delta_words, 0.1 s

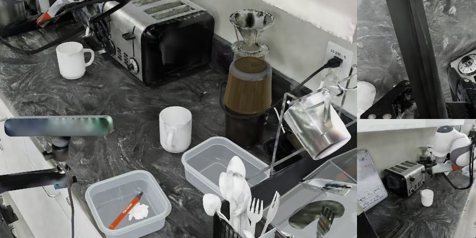R -191 631 1159, 37 93 -8, 14 3 99, 31. Camera 761, 0 59 80, 100 0 0

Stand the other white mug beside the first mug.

R right 26 up 2 near 31 tipaway 1 cw 2 tipright 2 close 1
